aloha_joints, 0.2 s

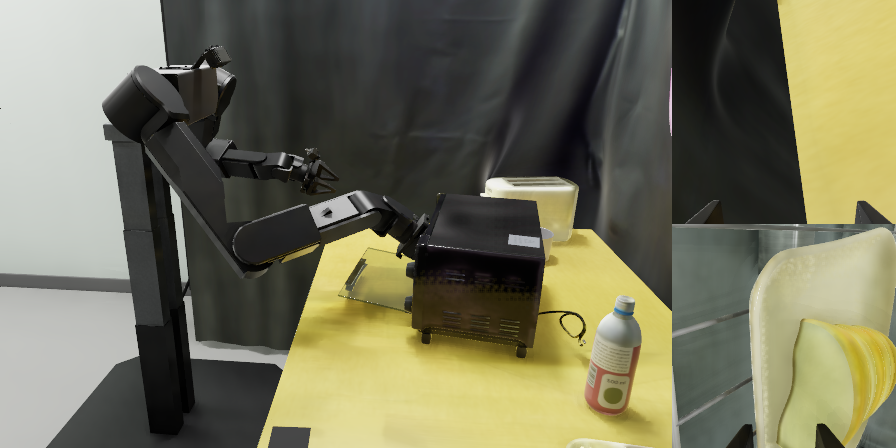R joints -41 15 39 -75 30 36 47, 624 -129 101, 83 -7 -56, 56 -6 83, 23. L joints -27 -38 0 124 4 13 -30, 329 335 131, 94 8 -34, -9 -88 -46, 49. Camera 504 -1269 589, -10 93 -34, 99 10 0
[-0.475, -0.667, -0.007, 2.171, 0.077, 0.222, -0.526, 0.49, -0.720, 0.254, 0.678, -1.302, 0.526, 0.632, 0.820, 0.23]

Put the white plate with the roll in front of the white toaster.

[-0.475, -0.667, -0.007, 2.171, 0.077, 0.222, -0.526, 0.50, -0.716, 0.258, 0.684, -1.288, 0.533, 0.632, 0.817, 0.23]
